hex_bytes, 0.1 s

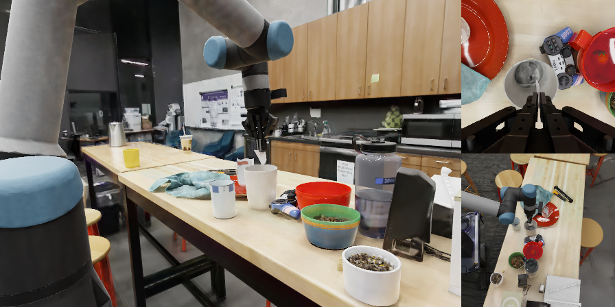R 84 104 801, 5 100 -6, 66 -7 -75, 3. Camera 291, -1 15 99, 100 5 0

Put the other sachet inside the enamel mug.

7FE8097B682B802800FFA
